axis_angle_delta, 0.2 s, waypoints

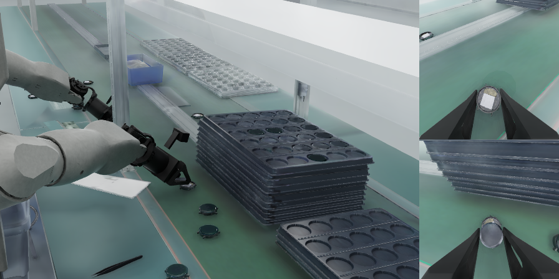R 531 -33 34, 71 22 -67, 24 -97 -6, 43. L 501 447 11, 67 -45 -59, -58 -81 -5, 43. Camera 106 -1238 635, 36 86 -36, 92 -39 0

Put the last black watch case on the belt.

right position: 0.1 0.0 -0.1; rotation: -0.21 -0.38 0.90 0.4; gripper: 3.8
left position: 0.2 -0.3 2.6; rotation: -0.44 0.80 0.41 0.5; gripper: 3.7
